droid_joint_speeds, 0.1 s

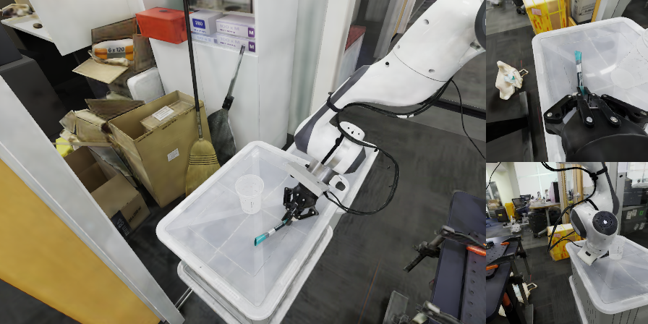R joints -28 60 14 -105 62 146 30, 566 -21 30, 22 64 -74, 94 -34 -2, 14. Camera 389 405 729, 45 -56 -70, -81 -58 -5

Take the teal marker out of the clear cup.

[0.01, 0.00, -0.01, 0.00, 0.00, 0.00, 0.04, 1.00]
